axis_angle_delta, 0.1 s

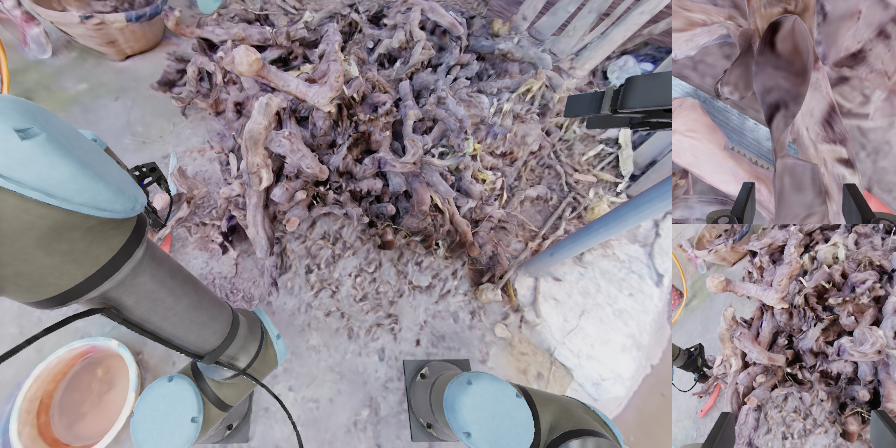R 330 -288 580, 53 58 -61, 32 -81 -49, 88. L 460 515 81, 1 6 -100, -77 -64 -5, 60. Camera 75 -6 803, 45 -1 -89, -1 -100 1

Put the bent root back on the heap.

right position: 0.0 0.0 0.0; rotation: 0.57 -0.80 0.16 0.1
left position: 0.0 0.0 -0.1; rotation: 0.15 0.78 -0.61 0.2; gripper: 5.6
